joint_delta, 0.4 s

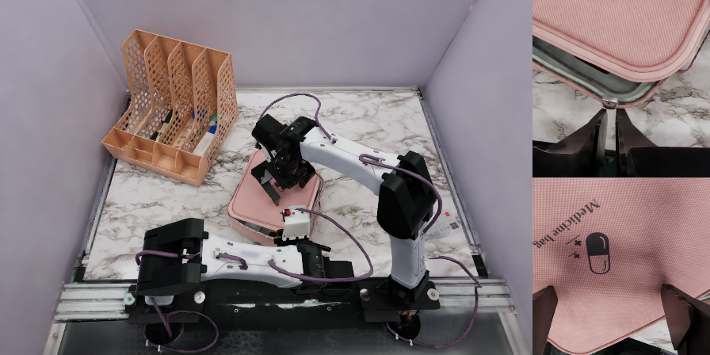R joints 47 116 99 -64 3 9, 268 -20 109, 12 8 -99, 60 -80 0, 88. L joints -89 108 76 -62 -46 -96, 111 -18 89, 73 8 -68, 11 -99 0, 11. Camera -114 44 854, 49 -1 -87, -1 -100 0

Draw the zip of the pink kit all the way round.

R499510480503495495501 L501563575424502426521
